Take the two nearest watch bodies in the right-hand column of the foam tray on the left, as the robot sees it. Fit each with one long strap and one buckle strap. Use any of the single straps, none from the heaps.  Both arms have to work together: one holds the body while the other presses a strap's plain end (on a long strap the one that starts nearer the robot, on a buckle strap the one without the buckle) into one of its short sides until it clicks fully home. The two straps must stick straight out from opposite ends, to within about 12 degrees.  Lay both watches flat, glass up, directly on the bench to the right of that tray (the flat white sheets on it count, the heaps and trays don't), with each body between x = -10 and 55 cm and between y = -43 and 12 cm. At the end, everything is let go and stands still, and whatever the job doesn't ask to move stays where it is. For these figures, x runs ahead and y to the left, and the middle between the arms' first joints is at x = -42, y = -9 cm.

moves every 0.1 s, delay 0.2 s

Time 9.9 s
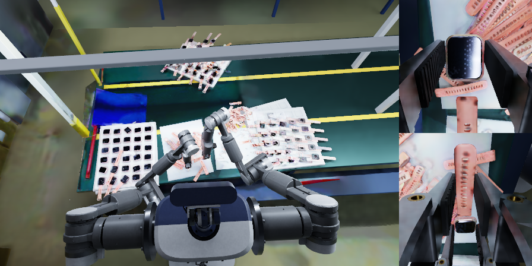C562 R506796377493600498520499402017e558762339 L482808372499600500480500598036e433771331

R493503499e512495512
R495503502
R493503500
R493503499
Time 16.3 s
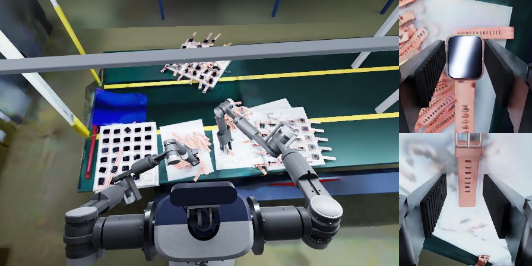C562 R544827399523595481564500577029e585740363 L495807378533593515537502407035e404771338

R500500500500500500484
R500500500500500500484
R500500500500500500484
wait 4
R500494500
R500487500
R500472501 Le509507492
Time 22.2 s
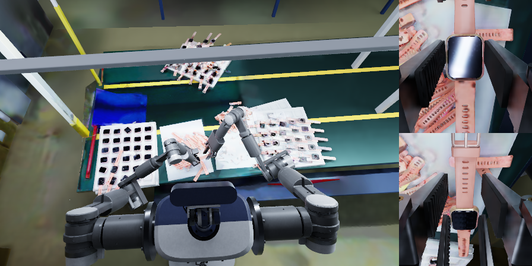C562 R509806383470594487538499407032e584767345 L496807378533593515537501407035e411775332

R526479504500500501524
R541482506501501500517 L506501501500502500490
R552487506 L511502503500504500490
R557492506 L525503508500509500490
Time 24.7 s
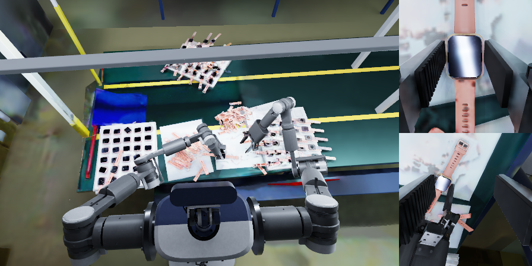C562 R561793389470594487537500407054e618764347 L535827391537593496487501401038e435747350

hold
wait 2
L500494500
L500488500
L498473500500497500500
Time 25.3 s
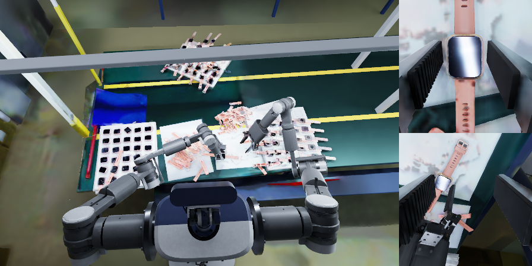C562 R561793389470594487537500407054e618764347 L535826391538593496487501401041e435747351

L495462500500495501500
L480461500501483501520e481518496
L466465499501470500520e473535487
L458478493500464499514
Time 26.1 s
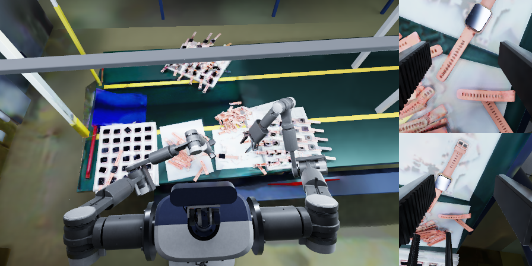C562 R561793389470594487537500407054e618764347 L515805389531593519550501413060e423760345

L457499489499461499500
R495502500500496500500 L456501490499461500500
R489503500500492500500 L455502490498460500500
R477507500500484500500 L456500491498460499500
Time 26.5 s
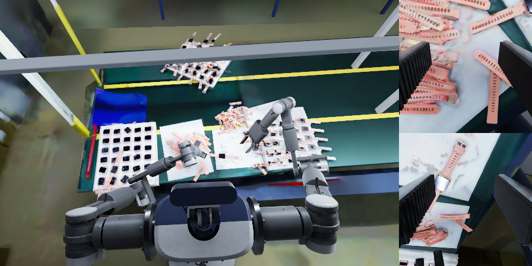C562 R561793389470594487539499408054e619763347 L494803387513594532591502458060e424771334

R467510500500477500500 L456501491498461499500
R457513500500470500500 L455501492499460500500
R451514500501465500500 L454501492499460500500
R448515500501464499500 L455501492498460499500
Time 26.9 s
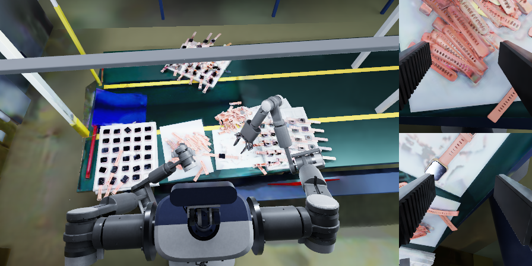C562 R551797389475595479563499422054e612759351 L474803383494594532598501517060e428776326

R448515500501465499500 L455500492498460498500
R448514500501465499500 L455501493499459498500
R448514500501465499500 L454503493499459499500e495501501
R448514501501465500500 L454506492499460499500e490501503
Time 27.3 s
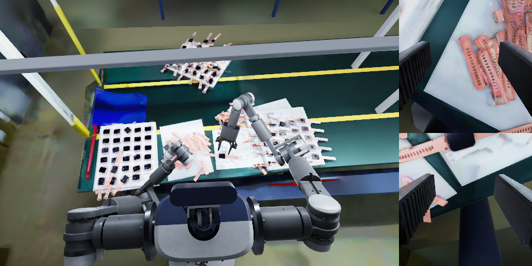C562 R531804388489595471594500465054e593750359 L454803379478595522571500571060e431778322

R448514500501465500500 L452506495500460499500
R454512500501469499500 L458507495500464499500
R460509500501474499500 L464507495500469499500
R472506500501483500500 L476505496500479499500e487501505
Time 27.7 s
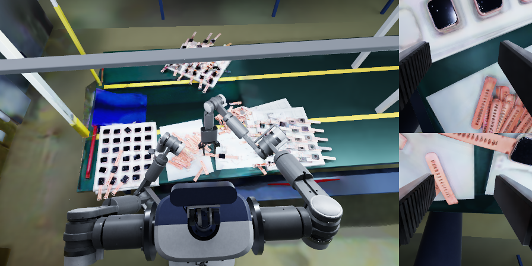C562 R511811388505595470598501517054e569737361 L435805376472596506518499598060e429779321

R482503500500490500500 L486503497499488499500e485500507
R493501502500496500500 L491500500500495500500
R497499501 L497500501
R500500502
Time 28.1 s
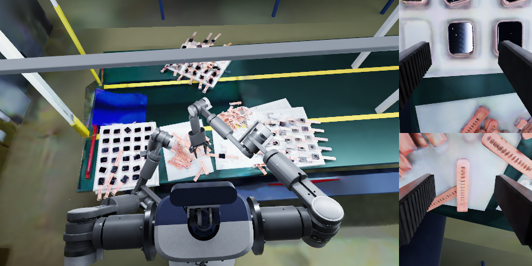C562 R501814387512596473591500541054e552726357 L427807374473596498491500600060e426779322

R501501503
R501501503
R501501503
R501501502
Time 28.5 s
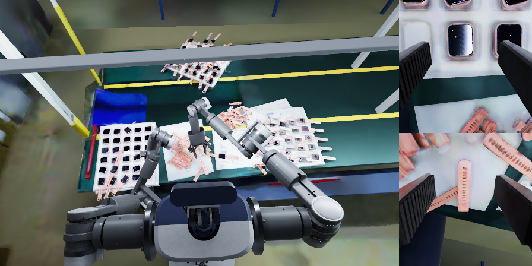C562 R501814387512596473591500541054e551726357 L426807374473596498490500600060e426779322

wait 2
R501506498500500500482 L497506499500499500488
R502512496500501500482 L494512498500499500488
R504523490500501499487 L491520496500498500491
R506531487 L489525495e479511490
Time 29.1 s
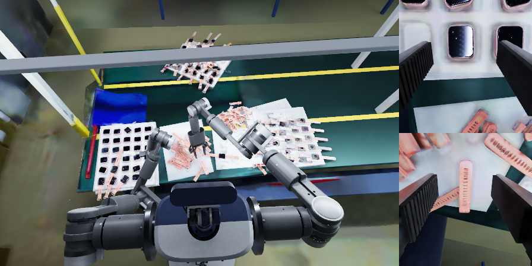C562 R501815387511596473592501540042e552728357 L426808374473596497489500599052e425780321

R505526488500501500500 L491521495e478508494
R504518492e509519496 L491514498
R503513495 L496508499499500500492
R502510496 L498505499499499500492
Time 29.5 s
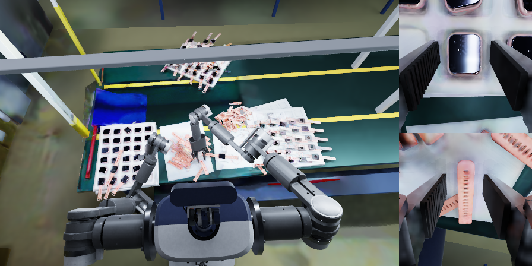C562 R502825383511596474592500539034e555736355 L422817372473596497487500599046e419784317

R501505498 L500504500500500500494e490500503
R501502499 L500504500e487501503
R500500500500500500465 L498502500500500501462
R500500500500500500465 L499501500500500501461
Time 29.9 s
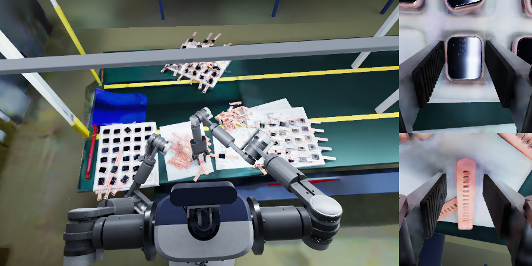C562 R503828381511596473592500539034e556739354 L422819372473596496487500599038e416784317

R500500501500500500477 L499500500501499501465
R500500501500500500484 L500498499500499500465
R500500500500500500484 L500500500500500500465
R500500500500500500484
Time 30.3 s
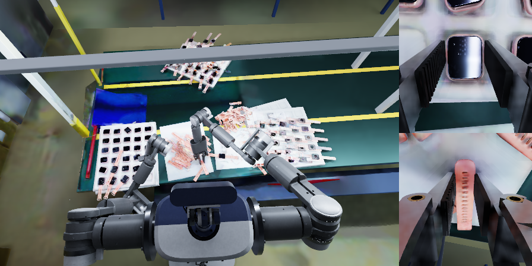C562 R503828381511596473592500539017e556739354 L422819372473596497487500599035e415784318

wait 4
R500494500 L501493501
R500487500 L502486503
R500471500 L512474506500500498490
R500458501 L523464507500500497490
R504454502504515501490 L544473505502499494490e527484516
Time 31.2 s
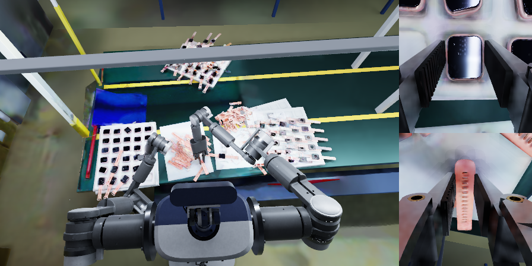C562 R503824381511596473592500539017e558739355 L422815372473596496487500599035e417783320

R508453501506530501490 L560486501502499491490e531488506
R516470501507539501490 L565494497501500491490
R516484501509544501490 L567497495502499491490
R518492498508546499490 L568500494501499491490
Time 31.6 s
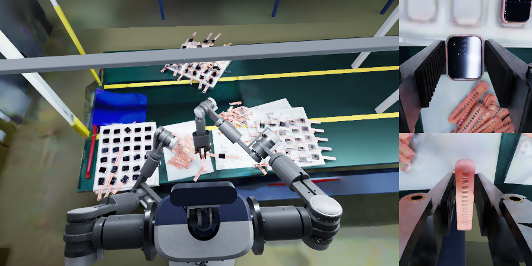C562 R505805381503597477600499508017e566742357 L441806374481598497485500599035e427777325

R517491497508547498490 L564501495501500492490e504491511
R515490497507546496490 L555501497502500493490
R514490496506545495490e501515489 L549503497502500493490
R511490496505541495490e496509492 L534502497501500496490
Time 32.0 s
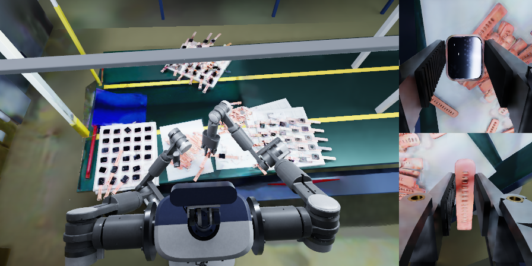C562 R512799381494599491580500441017e576755353 L468806372494600499482500598035e433774327

R511491497504537495490 L520501498501500498490
R498496496502528496490 L509500500
R488500495501519497490 L503500500
R484503495500509499490
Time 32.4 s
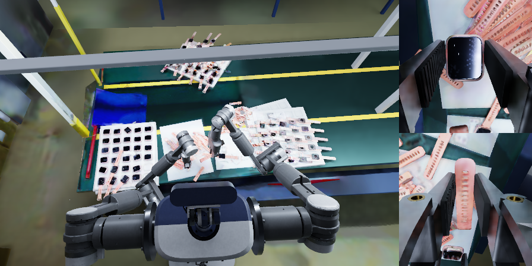C562 R517796380499600501532501405017e574759349 L481807372500600501482499598035e433772330

R483504496
R490503497e499496503
R497501498e504496504
R502500502
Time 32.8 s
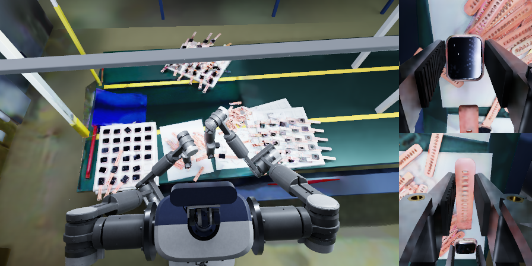C562 R511797378501600501520501402017e568759347 L481807372500600502482499598035e433772330

hold
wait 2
R497498499501501499490
R495496498502501498490
R491499498
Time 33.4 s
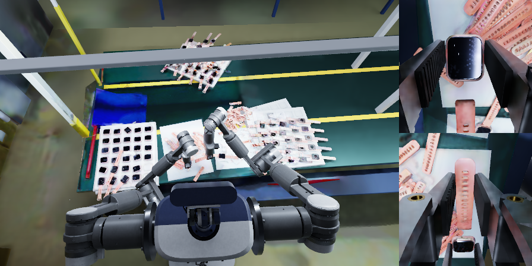C562 R511797378501600501520501402017e569758348 L481807372500600502482499598035e433772330

R489503498
R490504498e500494504
R491503498e502493506
R494502500
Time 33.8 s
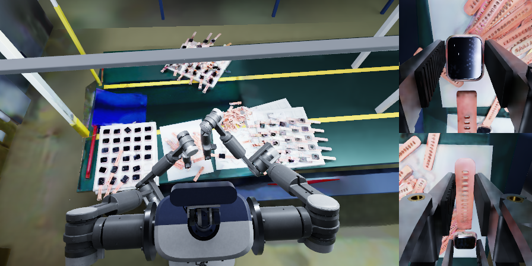C562 R508797377503600503519502402017e566757347 L481807372500600501482499598035e433772330

R493503500
R493502499
R494502499
R499500500e506494507
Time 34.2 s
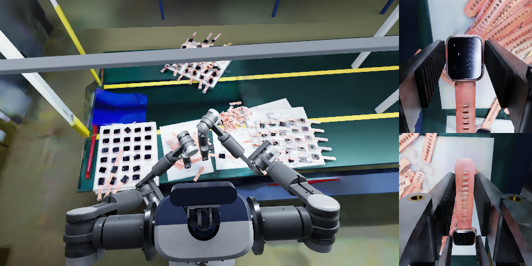C562 R505798377503600503520502402017e566755349 L481808372499600501481499598035e433772330

R504498500e511494509
R508497503
R507497502
R504499501
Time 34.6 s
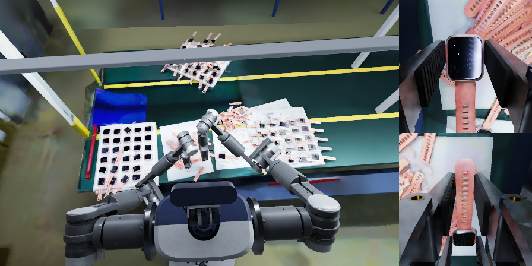C562 R505798377503600503519502402017e568754350 L481807372500600501482499598036e433772330

hold
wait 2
R500500501500500500517
R500500500500500500517
R500500500500500500516
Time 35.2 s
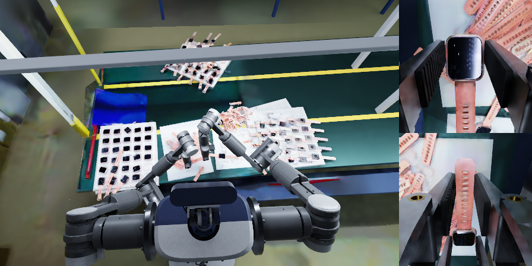C562 R506798377503600503520502402017e569754351 L482807372500600502482499598036e433772330

R500500500500500500505
hold
hold
hold
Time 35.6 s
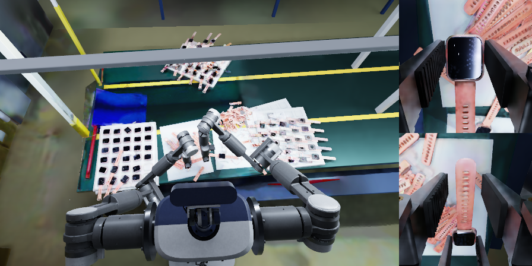C562 R506798377503600503520502402032e569754351 L481807372500600502482499598036e433772330

R502494500
R503487500
R517485508500500502524
R531486514500500504524
R546498523499500505517
R553510529499499506500e557509504
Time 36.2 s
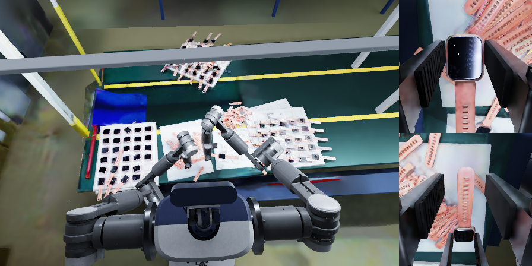C562 R510793378501600502520502402045e573753353 L481807372500600502482499598036e433772330

R558516531499500506500 L500500500499506501490
R559516530498500506500 L501500501499511501490
R558516529498500506500 L503500503500522502490
R558517529498501506500 L504500503501533504490
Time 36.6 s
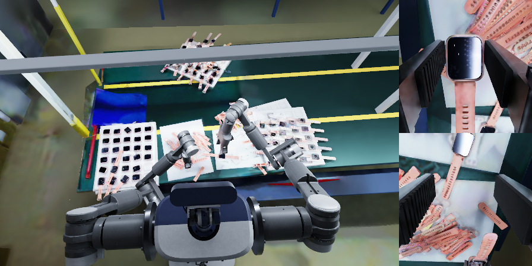C562 R530796391491600500523502403054e593756355 L482807372500600501488499599036e433771331

R558517529498500506500 L505499505502541505490e491485520
R558516529498500506500 L506499505503546506490
R557519528497501506500 L506499506504547506490
R556522527497500506500 L505499506504548505490
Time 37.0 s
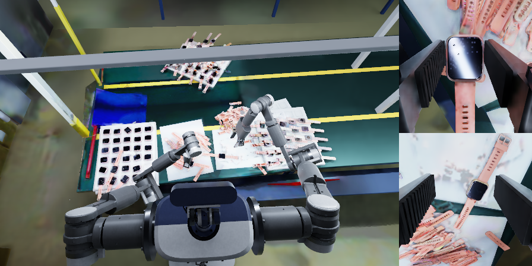C562 R551802404481598497526502403054e613758353 L485807373496600503540499591035e430766337

R548524523498500505500e519499494 L505499506505547504490
R541524519498501504500e512499496 L505499506506547503490e487498506
R526517512498501503500 L505500506507548502490e491512493
R517510507499501502500 L507501502506546500490
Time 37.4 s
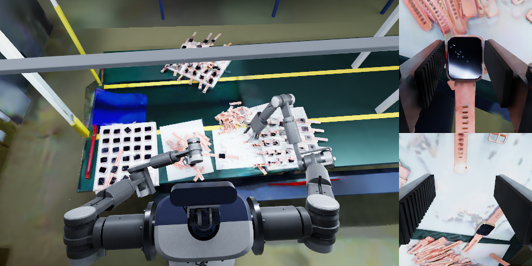C562 R572811415473596494527501404054e624756351 L488807375495599513592500540035e424761344

R508504503 L508502501505546499490
R502502501 L507502502505547499490
L506502502505547498490
L505501503505546497490e469506499
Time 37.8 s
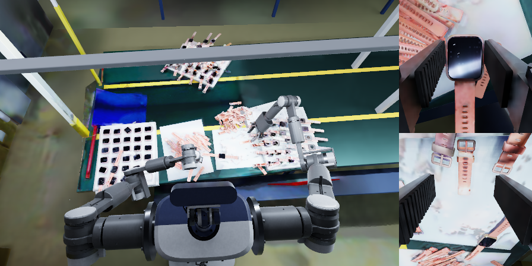C562 R577815418471595492526500404054e626756351 L492807376508597522595500468035e418765342

L502501504504541496490e475506497
L504501503502535496490
L501501503501523497490
L499500504501514499490e501507493
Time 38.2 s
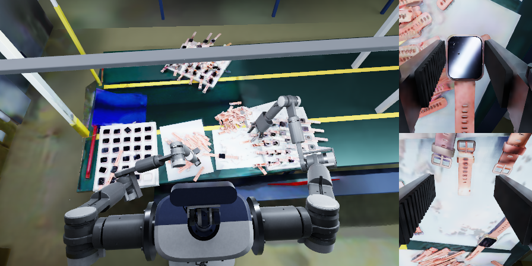C562 R577815418471595492526500404054e626756351 L496807377526595517553500415035e408767342

L499500502500507500490e508511489
L503500498
hold
hold
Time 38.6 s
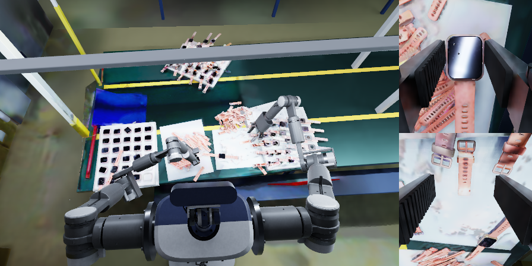C562 R577815418471595492526500404054e626756351 L496807378531594512536500407035e405768341

hold
R496504498499501500480
R491508497499502500480
R486518495499502500486
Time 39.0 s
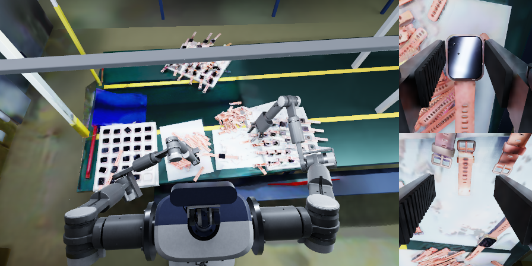C562 R577815418471595492526500403052e626756350 L496807378531594512536500407035e406768341

R483527494
R486525495
R491518496
R496512498
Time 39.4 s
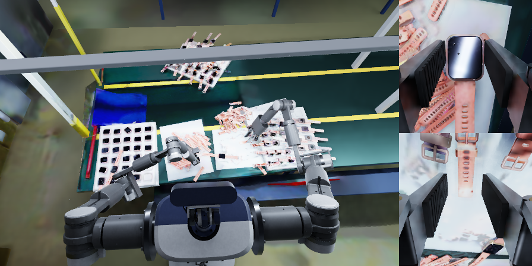C562 R572823417471595493524500403032e623759349 L496807378531594512536500407035e406768341

R497510498
R498505499500501500467
R499502499500501500467
R500501499500500500478
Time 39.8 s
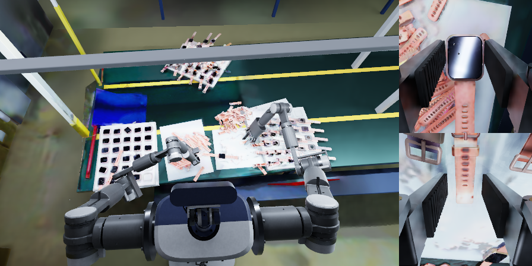C562 R571827416471595492524499403027e622761348 L496807378531594512536500407035e406768341

R500500500500500500484
R500500500500500500484
R500500500500500500484
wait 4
R496497498
R491494496
R484485492 Le508509491
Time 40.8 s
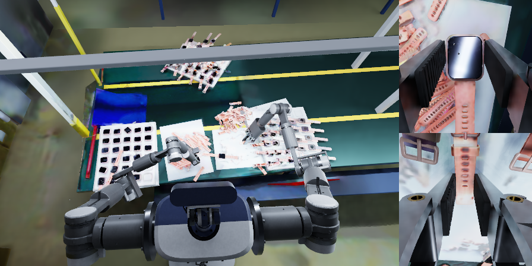C562 R570828416471595493523500403017e621762347 L496807378531594512536500407035e406768340

R479478489 Le510511488
R477464489 L503500498
R477452490
R465461486501497501490
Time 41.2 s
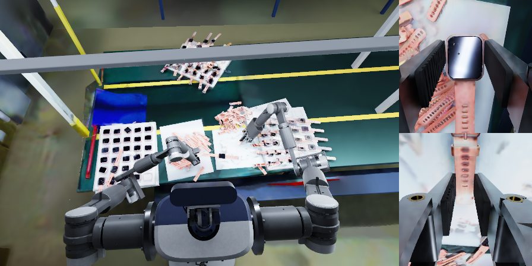C562 R564821412471595492522499403017e619762348 L496807378531594512536500407035e408770338

R453475480501495501490 Le508508490
R446489474500494501490 Le509508490
R444496473500494501490 L502500498
R443499472500494501490e461511496
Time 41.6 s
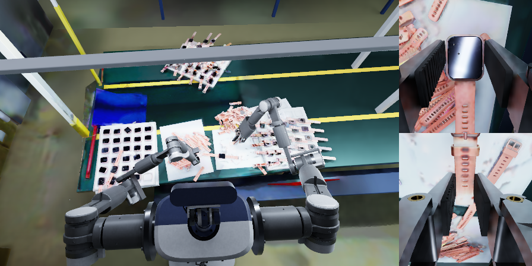C562 R549807404470595491526499404017e612761350 L496807378531594512536500407035e409771337

R443500471500494501490e459511495
R450499475500495501490
R459499480500496500490
R466499484 Le504504494
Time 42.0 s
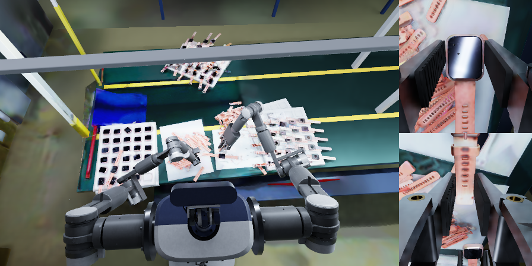C562 R527806392470595489533500406017e599765348 L496807378531594512536500407035e410772336

R468499486500498501490 Le504505494
R476499490
R482499493
R491500497
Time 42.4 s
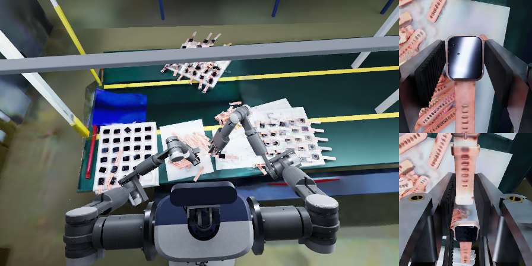C562 R514806385471595488536500407017e590766347 L496807378531594512536500407035e412773335

R497500498
hold
hold
hold
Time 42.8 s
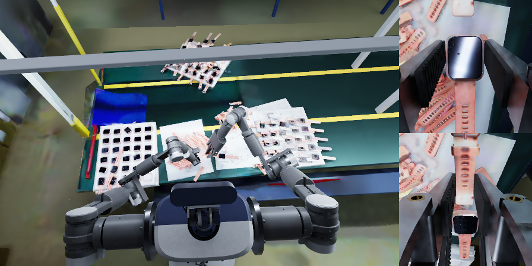C562 R511806384470595488537500407017e587766346 L496807378531594512536500407035e412773335

R499502499499500501490
R498503498
R495502497
R493500497
R492499497
R492500497
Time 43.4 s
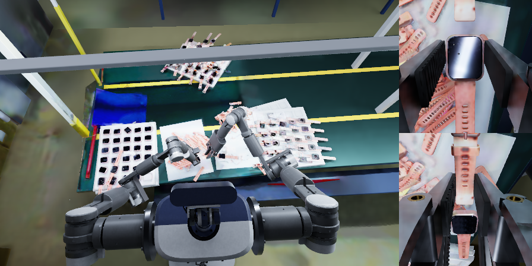C562 R510807383470594487537499407017e587766346 L496807378531594512536500407035e412773335

R491500497
R491499497
R493499497
R494499497
